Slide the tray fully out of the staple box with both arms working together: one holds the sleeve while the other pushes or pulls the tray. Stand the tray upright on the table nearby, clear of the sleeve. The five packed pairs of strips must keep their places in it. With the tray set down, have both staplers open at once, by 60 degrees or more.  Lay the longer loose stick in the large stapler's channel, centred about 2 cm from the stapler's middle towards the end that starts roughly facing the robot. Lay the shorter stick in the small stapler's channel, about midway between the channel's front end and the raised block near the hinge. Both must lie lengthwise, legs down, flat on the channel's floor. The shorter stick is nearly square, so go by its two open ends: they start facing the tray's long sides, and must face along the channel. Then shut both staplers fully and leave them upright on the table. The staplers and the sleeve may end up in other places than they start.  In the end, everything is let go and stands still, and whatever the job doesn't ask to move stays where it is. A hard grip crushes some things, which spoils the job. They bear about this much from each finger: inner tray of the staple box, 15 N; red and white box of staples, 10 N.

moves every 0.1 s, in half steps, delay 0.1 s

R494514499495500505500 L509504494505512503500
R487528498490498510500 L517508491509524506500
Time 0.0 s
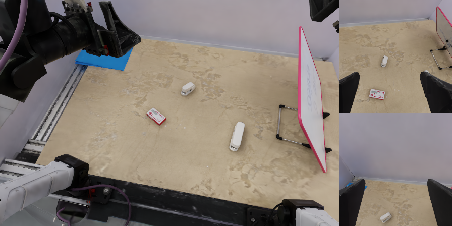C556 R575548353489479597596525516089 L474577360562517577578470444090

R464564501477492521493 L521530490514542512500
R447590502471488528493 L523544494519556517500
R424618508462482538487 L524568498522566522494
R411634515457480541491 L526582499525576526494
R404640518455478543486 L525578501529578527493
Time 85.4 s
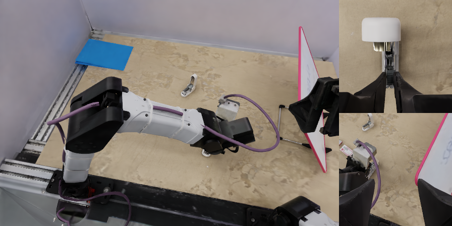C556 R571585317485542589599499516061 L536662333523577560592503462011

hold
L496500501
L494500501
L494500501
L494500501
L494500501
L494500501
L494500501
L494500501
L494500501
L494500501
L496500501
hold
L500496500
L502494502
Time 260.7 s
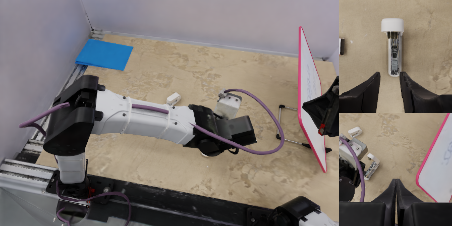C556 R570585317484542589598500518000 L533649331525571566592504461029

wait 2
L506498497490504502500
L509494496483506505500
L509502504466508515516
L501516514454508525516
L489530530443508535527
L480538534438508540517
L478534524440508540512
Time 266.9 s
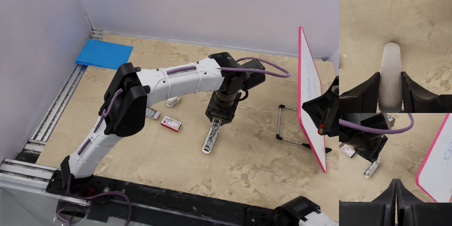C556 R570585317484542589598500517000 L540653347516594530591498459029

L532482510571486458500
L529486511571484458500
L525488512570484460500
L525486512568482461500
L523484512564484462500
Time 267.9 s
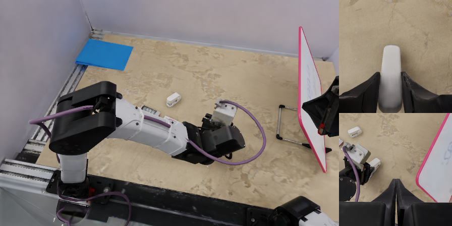C556 R570585317484542589598500517000 L538658338537550578591499458029

L506510509541490482500
L501514508538488485500
L499520504532488488500
L494526503529490491500
L492532500522490496500
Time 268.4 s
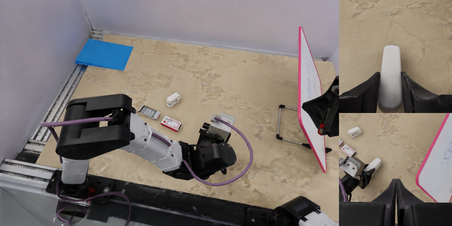C556 R570585317484542589598500517000 L538659337541531586590499457029

L490538500516492499500
L489540498511492502500
L487544498507494503500
L487542498505494505500
L487542498505494507500
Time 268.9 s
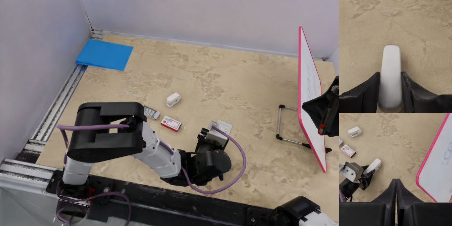C556 R570585317484542589598500517000 L538661337541525588591499458029

L487540498504494509500
L487540498504494509500
L487540498504496509500
L487540498504496509500
L487540498504496509500
L487540498504496509500
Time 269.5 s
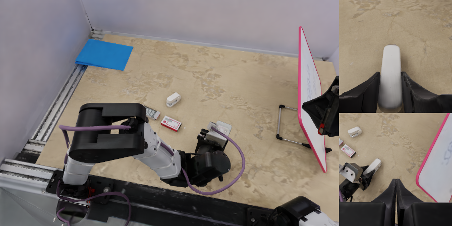C556 R570585317484542589598500517000 L538662336540524588591499459029

L488538500502496510500
L488536500500498512500
L488534500499500514500
L490532500499502514500
L490530500499502514500
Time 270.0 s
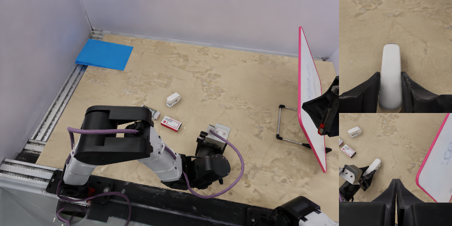C556 R570585317484542589598500517000 L538663336539521590592497461029

L490528502499502514500
L490526502499502514500
L492522500498502513500
L492518500498502513500
L494516499498502511500
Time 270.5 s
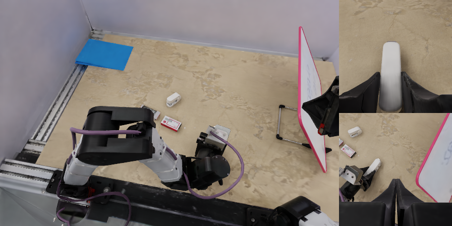C556 R570585317484542589598500517000 L538664336538521590592499461029

L494512499498502509500
L498510498499502506500
L500506498
hold
hold
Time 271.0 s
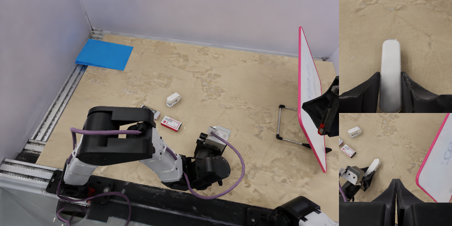C556 R570585317484542589598500517000 L537665336538523590592502461029

L504484499499500496500
L508464500500500490500
L508460500500500488514
L508458500499500486500
L520444500500500478508
L537418501501496463500
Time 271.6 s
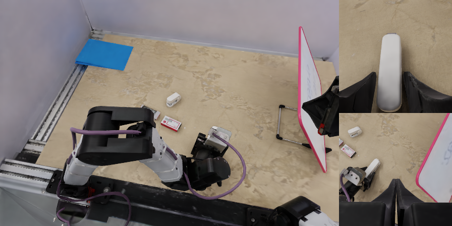C556 R570585317484542589598500517000 L536668335538526589591508459041

L539410503503496461507
L537408503503494461509
L536400506503494461512
L534392506503494463505
L532378506503494463500
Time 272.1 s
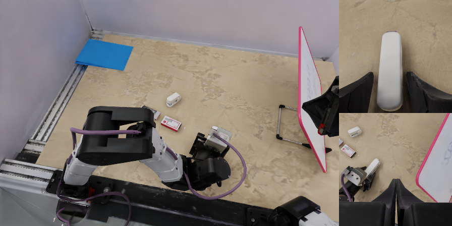C556 R570585317484542589598500517000 L536668335538527588591509459050

L532364506503494463500
L531354504503494461500
L529350505501496463500
L510372508496498470500
L492392510492500477500
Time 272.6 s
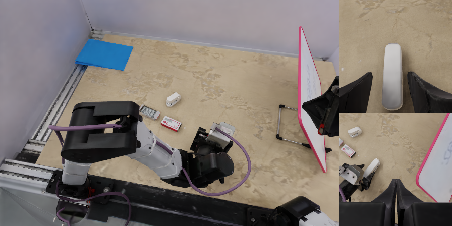C556 R570585317484542589598500517000 L536659335538527588590509458052

L466416523483504483507
L442438537475506486507
L409462558468508494513
L396474566463510497508
L391478567461514497513
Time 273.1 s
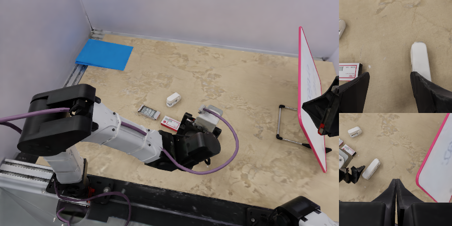C556 R570585317484542589598500517000 L522655341537543582589511455063

L393480567463516497508
L397478568467518498513
L400478572469520498508
L415478577477516496513
L424482583484514493508
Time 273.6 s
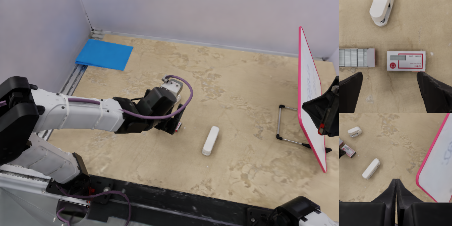C556 R570585317484542589598500517000 L493660357530569566588506454082

L457482575498510488506
L483476574511506484500
L514478563519504482500
L531478555525504481500
L538474550529502480500
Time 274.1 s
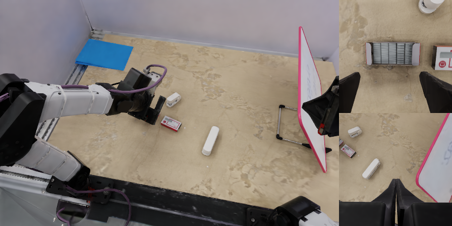C556 R570585317484542589598500517000 L478667363525580554589503454088

L534472551529500480500
L532466551529498480500
L532462551529498480500
L532456551529498480500
L532452551529498480500
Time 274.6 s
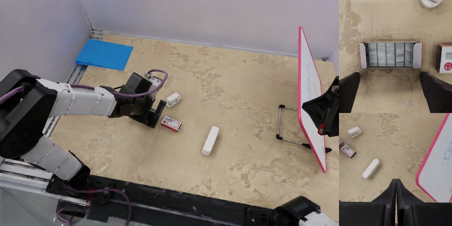C556 R570585317484542589598500517000 L478672363525581553588503453088

L532448553528498478500
L532448551528498478500
L532448551529498480500
L532450549529498480500
L529452543525500483500
